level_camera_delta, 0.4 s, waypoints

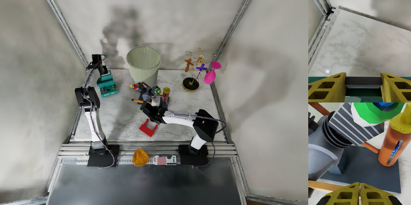R 28 805 475, 4 51 86, 100 0 -5, 0. L -410 790 763, -24 73 64, 94 0 35, 36. Camera 952, 2 86 51, 100 -2 0

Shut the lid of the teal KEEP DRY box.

R495477448490501502540 L512481463498500500499
